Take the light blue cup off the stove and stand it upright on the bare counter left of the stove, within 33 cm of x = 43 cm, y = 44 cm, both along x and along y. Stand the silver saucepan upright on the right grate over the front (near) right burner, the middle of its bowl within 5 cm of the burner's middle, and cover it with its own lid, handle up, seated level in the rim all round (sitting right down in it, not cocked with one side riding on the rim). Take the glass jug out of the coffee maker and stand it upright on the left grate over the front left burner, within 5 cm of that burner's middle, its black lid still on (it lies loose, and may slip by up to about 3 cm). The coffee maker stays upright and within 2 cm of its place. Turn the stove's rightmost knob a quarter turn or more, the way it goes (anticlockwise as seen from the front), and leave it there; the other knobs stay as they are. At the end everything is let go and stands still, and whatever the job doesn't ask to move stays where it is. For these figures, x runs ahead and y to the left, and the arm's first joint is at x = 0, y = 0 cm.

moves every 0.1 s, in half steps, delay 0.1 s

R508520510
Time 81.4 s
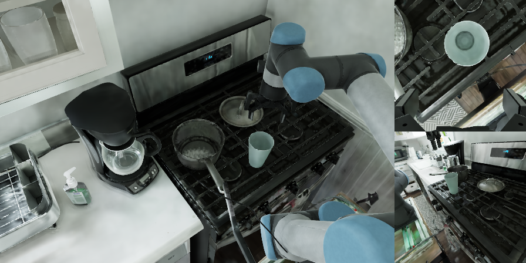C549 R554667409500600501600500491085

R531572530500500506500
R559636546502500512500
R578676546503500516500
R577670530503500516500
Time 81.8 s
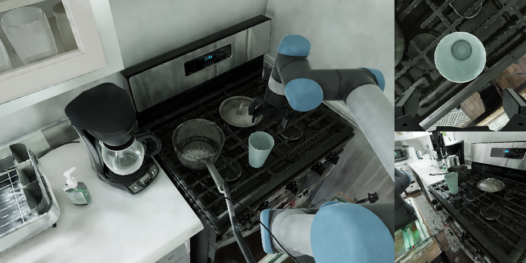C549 R561682415495600502599505491085

R556622511501500510500
R527560500
R505518496
R499506496
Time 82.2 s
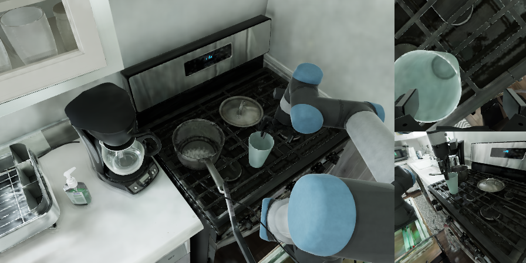C549 R570700418490599504599511491085

R499506496
R499504498
hold
hold
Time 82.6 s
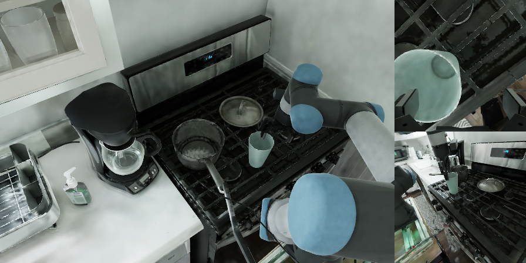C549 R570701418490599503599511491085

R498508501499500503460
R499516503497500503460
R499520503497500503460
R499520503497500503462
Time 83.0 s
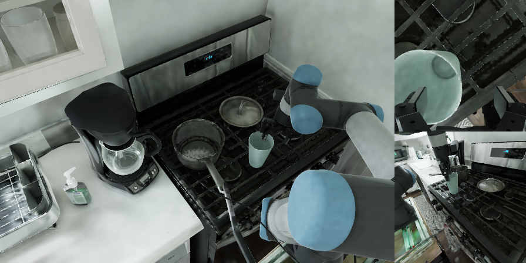C549 R569703418488599502599512491061

R499514503499500503476
R499512503498500501488
R501512502
R500514500
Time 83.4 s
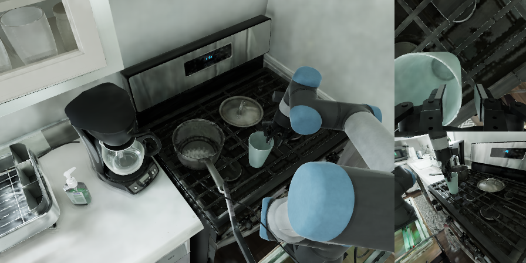C549 R569705418487599501599513491030

R500512500
R498510501
R498510501
R498510501
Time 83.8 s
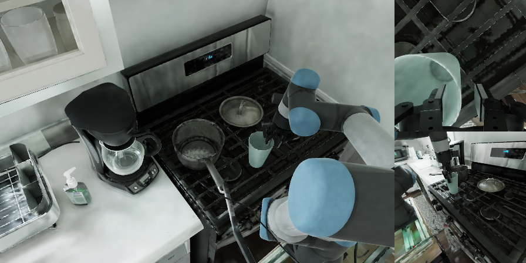C549 R569707418488599501599512491030

R500508500
R500508500
R500508500
R498508501
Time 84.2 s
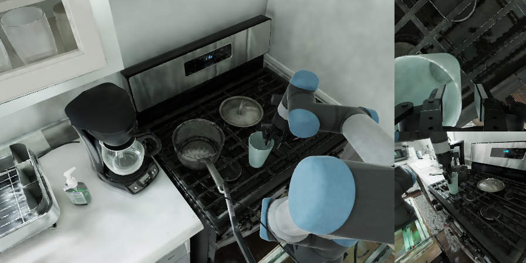C549 R569709418488599501599512491030

R498506501
R497506499
R500506500
R500506500
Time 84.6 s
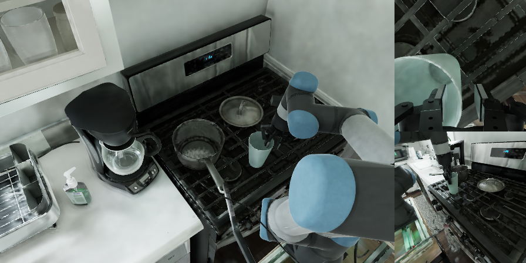C549 R569710418488599501599512491030

R500506500
R500506500
R500506500
R498506501
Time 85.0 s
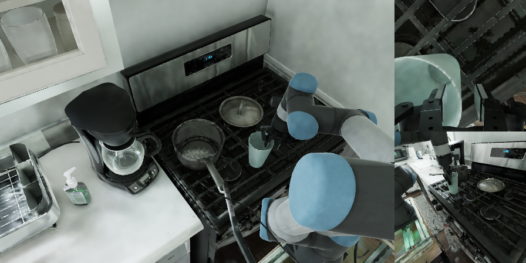C549 R569711418488599501599512491030

R498504501
R500504500
hold
hold
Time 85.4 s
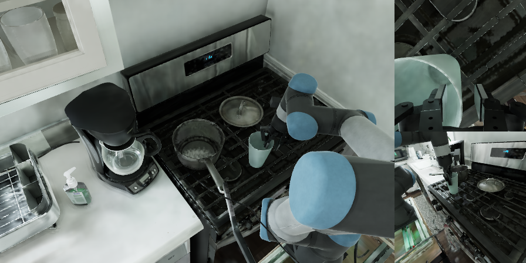C549 R568711418488599501599512491030

hold
hold
R500500500500500500470
R500500500500500500470
R500500500500500500472
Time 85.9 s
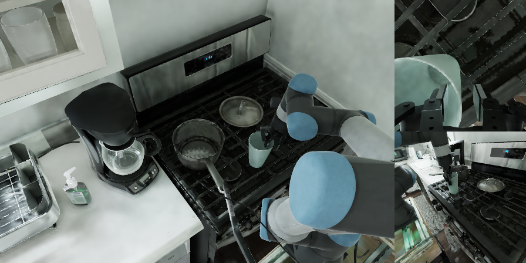C549 R568711418488599501599512491020

R500500500500500500487
hold
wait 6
R500488500
R500476500
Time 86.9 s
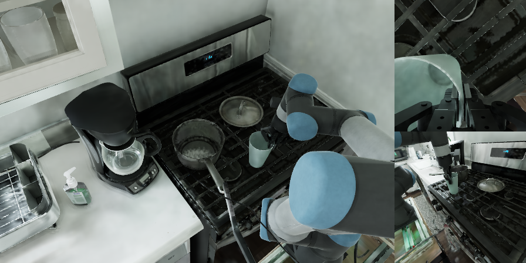C549 R568711418488599501599512491004

R500466500
R501464502
R501472502
R499484504
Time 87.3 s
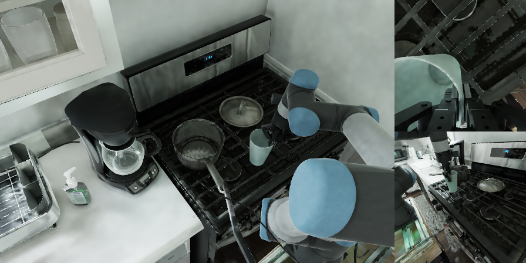C549 R568706418488599500599512491004

R499494503
R499494504
R501494504
R501494504
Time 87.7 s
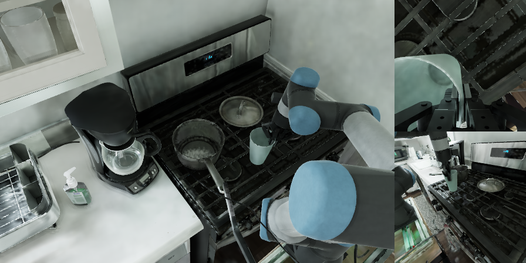C549 R568706418488599500599512491004

hold
hold
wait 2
R489492499500494500496
R459472497500478500496
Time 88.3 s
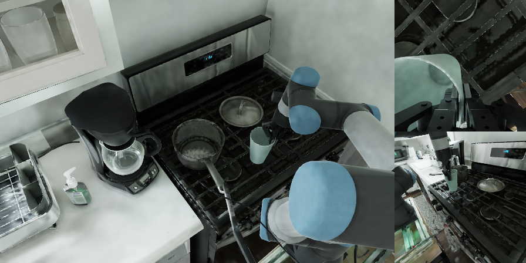C549 R568705418488599501599512491004

R417442489500456500496
R374414476500436500496
R349396457500422500496
R339386432500416500496
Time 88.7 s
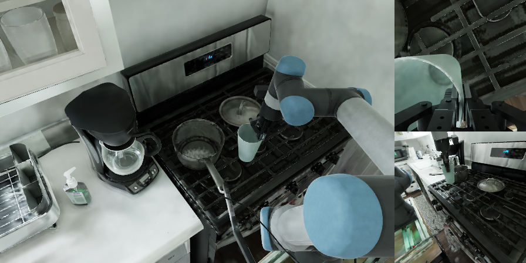C549 R553694415488599497597512519004

R348386413500416500496
R366396405500424500496
R398416413500438500496
R436446439500460500496
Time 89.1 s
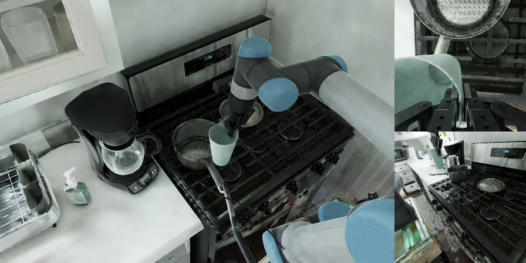C549 R527674401490599492577512563004

R471476469500482500496
R493496492
hold
hold
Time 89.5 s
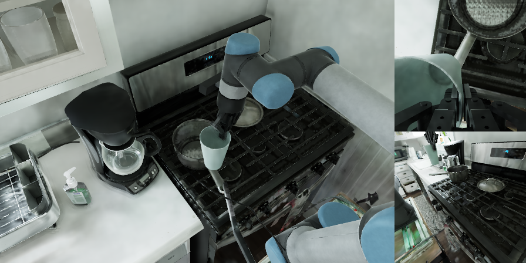C549 R521669395491599491568512572004

hold
R488514502500496500496
R456544500500486500496
R413586492500472500496
R376628475500458500496
R359656449499452498496
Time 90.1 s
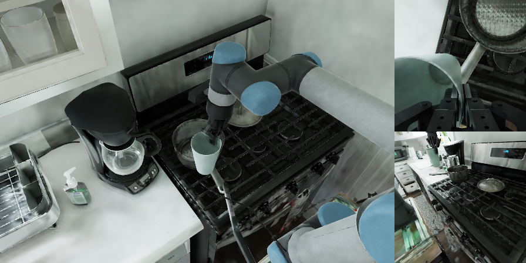C549 R511678395492599491560512579004

R359668424499450498496
R379664405499452498496
R409638408500460500496
R446594431500474500496
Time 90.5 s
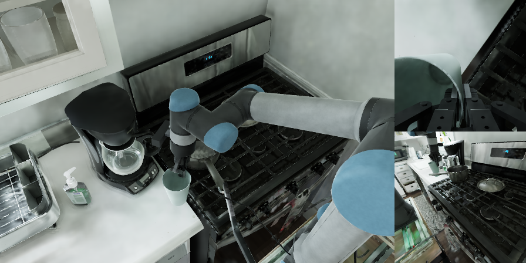C549 R487706382496599489534512593004

R478544465500488500496
R496514489
R501504497
R501504497
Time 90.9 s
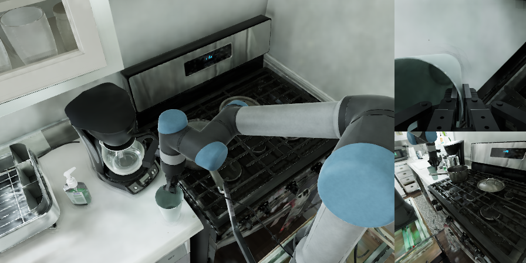C549 R482714375496599489526512596004

R501504497
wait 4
R500504500
R500508500
R500510500
R500510500
R500508500
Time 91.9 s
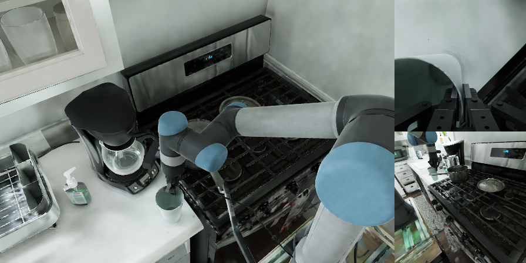C549 R482716375496599489526512596004

R500508500
R500506500
R500506500
R500506500
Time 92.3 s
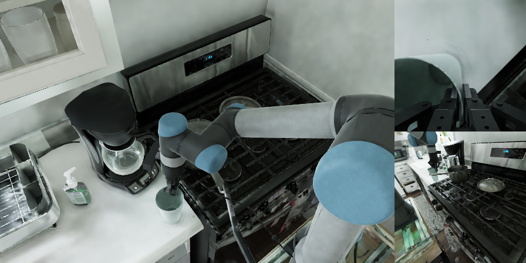C549 R482717375496599489526512596004

R502506499
R502506499
R500506500
R500506500
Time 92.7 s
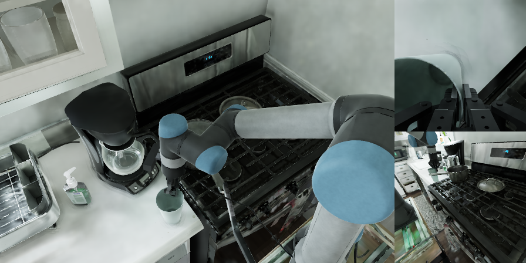C549 R483718375496599489526512596004

R500506500
R500504500
R501504502
R500504500
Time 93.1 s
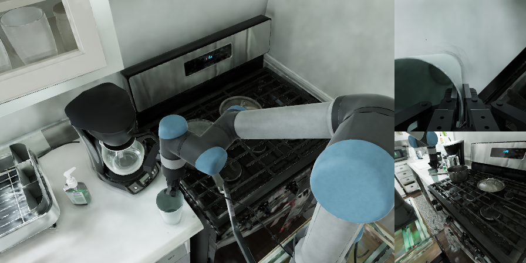C549 R483719375496599489526512596004

hold
hold
hold
hold
R501500502500500500530
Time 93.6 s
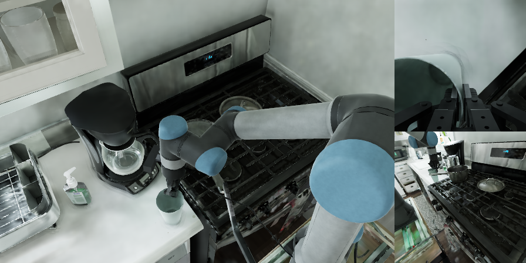C549 R483719375496599489526512596004

R501500502500500500530
R501498502500500500530
R500498500500500500518
R501486502500500500506
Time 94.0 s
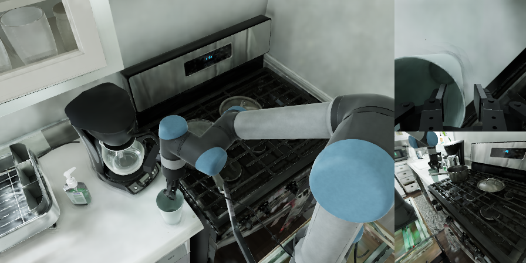C549 R483720375497599489526512596031

R499474504
R499464504
R499464504
R499474504
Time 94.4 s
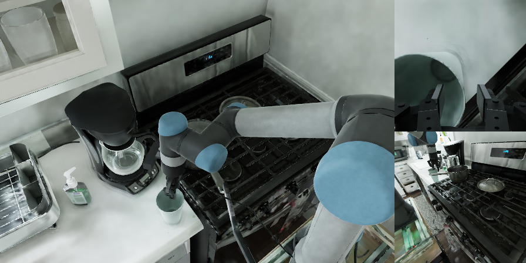C549 R483716375497599488526512596034

R500474506
R500470506
R500460506
R500460506
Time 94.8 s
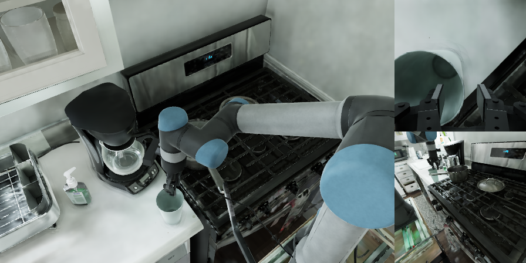C549 R483712376497599488526512596034

R497472505
R497484505
R499492503
R499494503
